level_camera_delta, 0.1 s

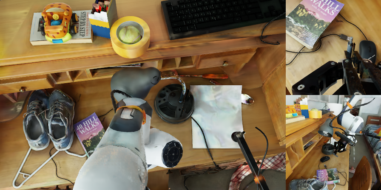R -55 972 236, -38 84 38, 43 -21 88, 12. Camera 1115, 0 93 36, 100 0 0

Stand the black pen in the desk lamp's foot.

R526482512511519516488
